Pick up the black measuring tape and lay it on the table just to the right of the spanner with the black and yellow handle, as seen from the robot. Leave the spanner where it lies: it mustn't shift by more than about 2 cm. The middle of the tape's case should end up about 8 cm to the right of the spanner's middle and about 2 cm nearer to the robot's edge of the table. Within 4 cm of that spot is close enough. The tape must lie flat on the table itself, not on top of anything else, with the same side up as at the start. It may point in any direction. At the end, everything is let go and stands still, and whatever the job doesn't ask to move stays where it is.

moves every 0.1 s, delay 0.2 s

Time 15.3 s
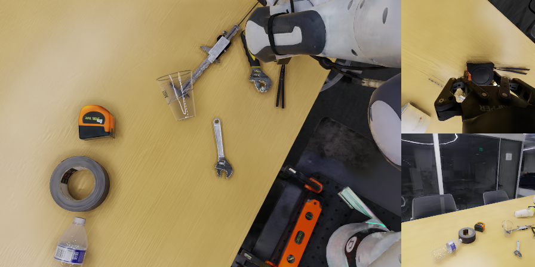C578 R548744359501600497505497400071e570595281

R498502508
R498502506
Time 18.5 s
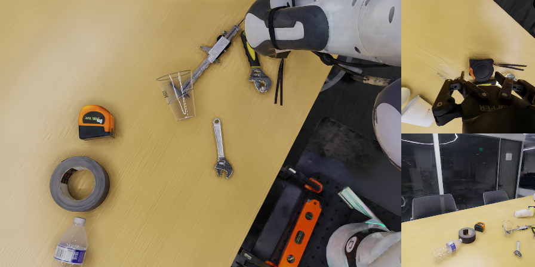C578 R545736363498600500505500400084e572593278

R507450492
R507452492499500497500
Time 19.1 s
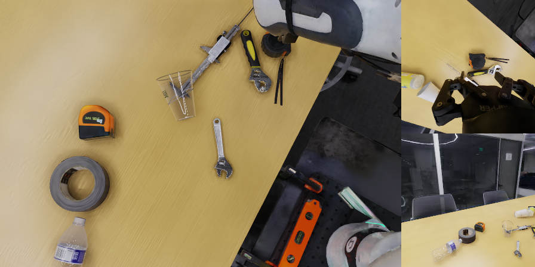C578 R545716363497600500507500400084e577585268

R506505494499502496500
R505504496500502496500
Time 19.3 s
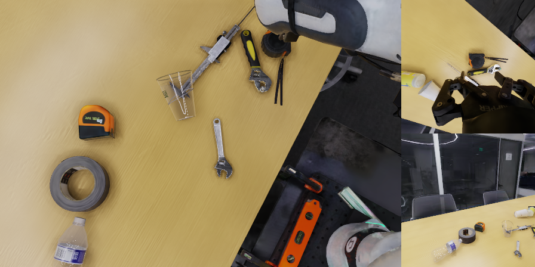C578 R546716362497600500507500400084e577585267

R504503497500501497500
R502502498
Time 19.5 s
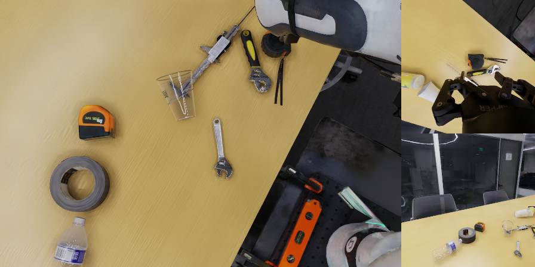C578 R546716362499600499506499400084e577585267

hold
hold
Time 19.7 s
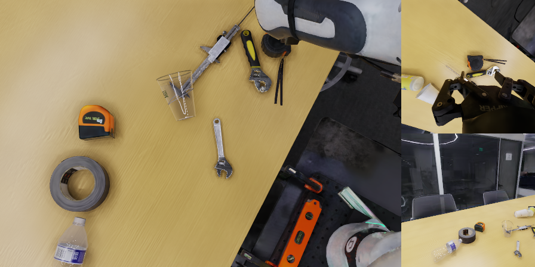C578 R547717361500600499506499400084e577585267

hold
hold
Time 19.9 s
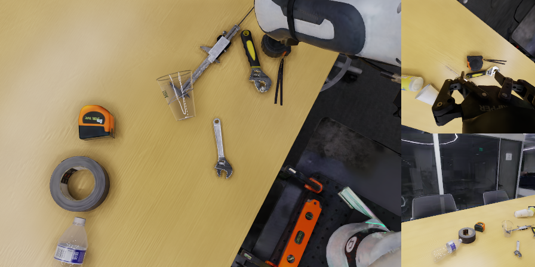C578 R547717361500600499505499400084e577585267

hold
hold
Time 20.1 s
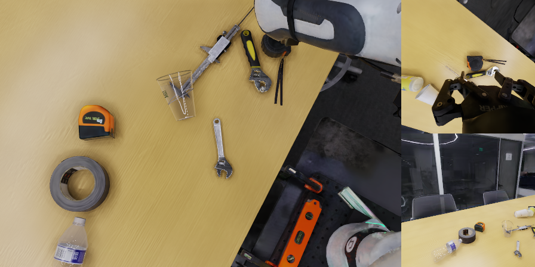C578 R547717361500600499505499400084e577585267

hold
hold
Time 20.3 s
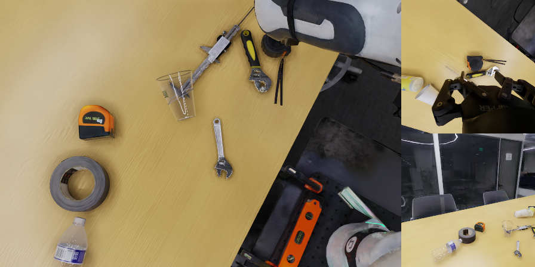C578 R547717361500600499505499400084e577585267

hold
hold
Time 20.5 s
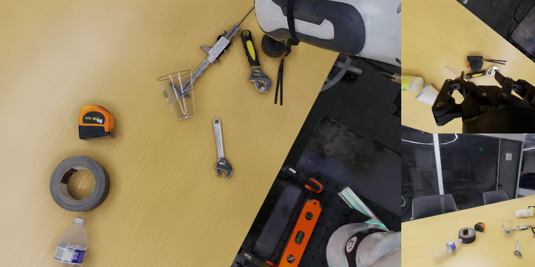C578 R547717361500600499505499400084e577585267

hold
hold
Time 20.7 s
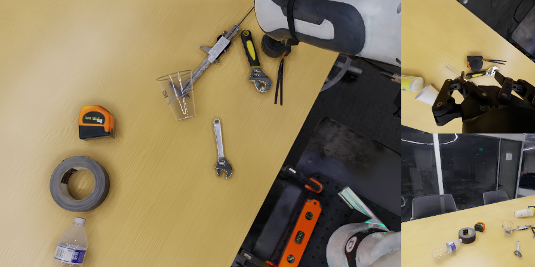C578 R547717361500600499505499400084e577585267

hold
hold
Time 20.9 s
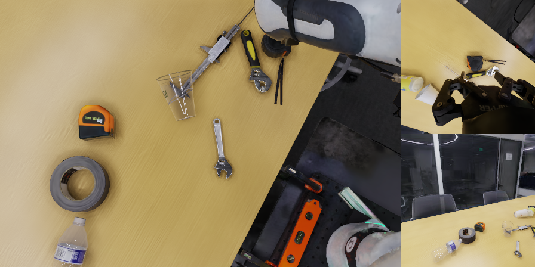C578 R547717361500600499505499400084e577585267

done
